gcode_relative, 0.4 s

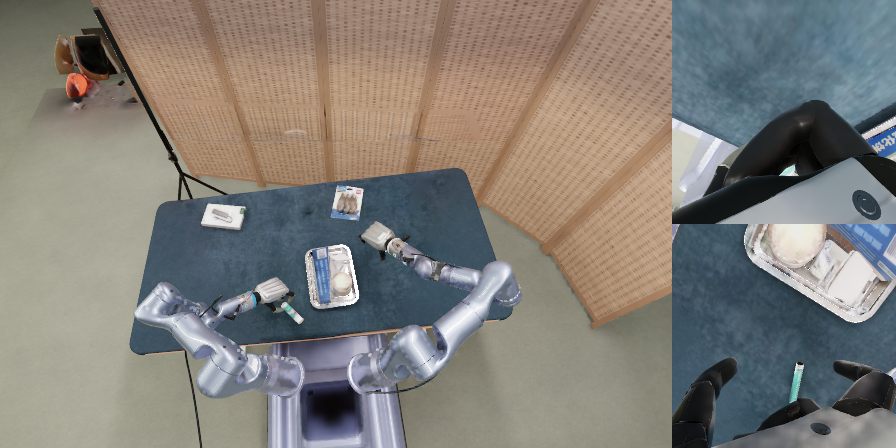R 422 -182 183, -1 1 -100, 80 59 -1, 83, tips 15 81 130, 7 147 142, -6 83 88, -24 75 84, -40 78 72. L 278 149 51, -30 -30 -91, 71 -70 0, 22, tips -17 95 112, -5 116 141, 6 79 94, 21 77 76, 36 81 62. Camera -162 -35 1337, 52 -1 -85, -5 -100 -2

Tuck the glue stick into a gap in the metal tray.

T1 G91 G1 X25.3 Y-18.3 Z-41.8 A-5.9 B-4.0 C-2.0 S66.7
T1 M100 (thumb) 0.1 4.1 -3.7
T1 M100 (index) -0.7 -5.9 0.5
T2 G91 G1 X-4.6 Y-19.0 Z13.5 A2.8 B-8.6 C-4.9 S11.3
